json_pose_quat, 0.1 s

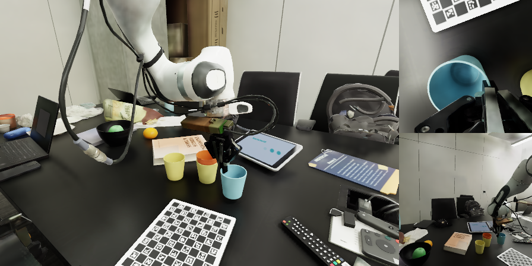R 651 -106 95, -3 -14 -99, 16 98 -14, 3. Camera 157 -366 427, 76 54 -36, 58 -82 -1
{"arm": {"position": [0.651, -0.106, 0.095], "rotation": [0.008, -0.081, -0.994, 0.069], "gripper": 0.003}}

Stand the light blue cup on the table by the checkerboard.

{"arm": {"position": [0.655, -0.107, 0.087], "rotation": [0.009, -0.081, -0.994, 0.070], "gripper": 0.000}}
